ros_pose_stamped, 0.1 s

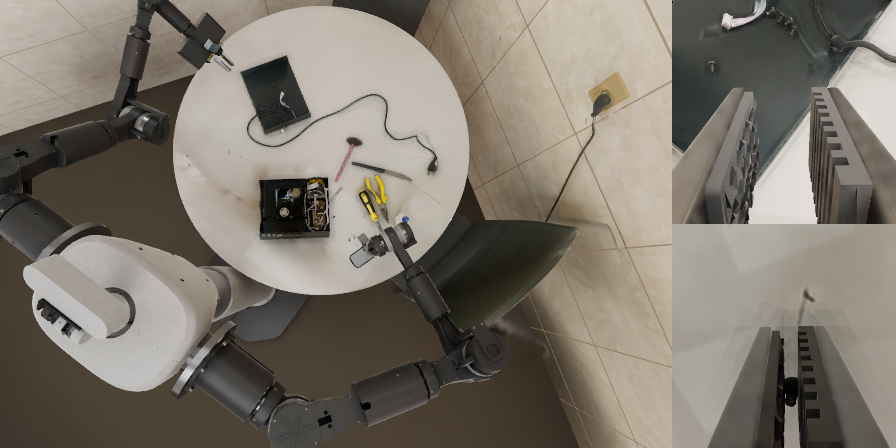R 415 -341 40, 1 0 -100, 94 -33 1, 4. L 629 368 139, 5 -71 -71, -100 -7 -1, 15. Camera 298 -293 1338, 10 7 -99, 58 -81 0
right_pose: {position: {x: 0.4147, y: -0.3413, z: 0.0400}, orientation: {x: 0.817, y: 0.577, z: 0.005, w: 0.000}}
right_gripper: {position: 0.0043}
left_pose: {position: {x: 0.6294, y: 0.3680, z: 0.1386}, orientation: {x: 0.675, y: -0.631, z: 0.282, w: 0.259}}
left_gripper: {position: 0.0150}

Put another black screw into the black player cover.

right_pose: {position: {x: 0.4728, y: -0.2851, z: 0.0409}, orientation: {x: 0.812, y: 0.580, z: 0.066, w: 0.004}}
right_gripper: {position: 0.0000}
left_pose: {position: {x: 0.6295, y: 0.3679, z: 0.1386}, orientation: {x: 0.675, y: -0.631, z: 0.282, w: 0.258}}
left_gripper: {position: 0.0148}
